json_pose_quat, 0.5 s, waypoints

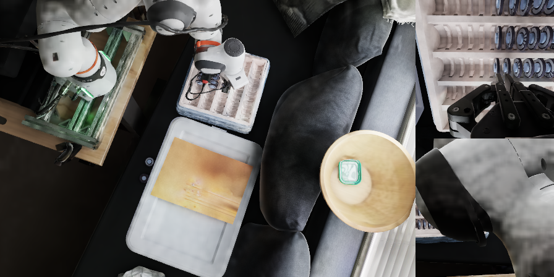R 447 221 -188, 0 0 -100, -5 100 0, 11. Camera 553 -318 1200, -7 20 -98, 94 34 0
{"arm": {"position": [0.447, 0.221, -0.188], "rotation": [0.001, -0.024, 1.000, 0.001], "gripper": 0.011}}

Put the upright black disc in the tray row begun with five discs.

{"arm": {"position": [0.432, 0.208, -0.068], "rotation": [-0.011, -0.026, 1.000, -0.006], "gripper": 0.064}}
